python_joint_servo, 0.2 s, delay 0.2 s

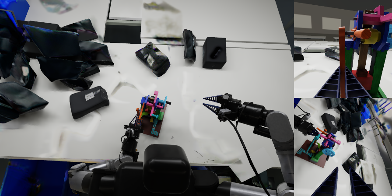R joints -52 -126 31 -103 5 -61 -22, 368 -222 514, 38 80 -46, 76 1 65, 25. L joints -9 41 -62 -117 -90 59 -23, 387 96 191, 96 -22 18, -23 -97 8, 11. Camera 55 48 1298, 38 0 -93, 4 -100 2
right.servo_j([-0.911, -2.197, 0.548, -1.799, 0.081, -1.061, -0.377])
right.gripper.move(0.025)
left.servo_j([-0.152, 0.722, -1.075, -2.034, -1.569, 1.030, -0.405])
left.gripper.move(0.011)

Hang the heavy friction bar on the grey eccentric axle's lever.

left.servo_j([-0.152, 0.716, -1.078, -2.041, -1.558, 1.026, -0.357])
left.gripper.move(0.000)
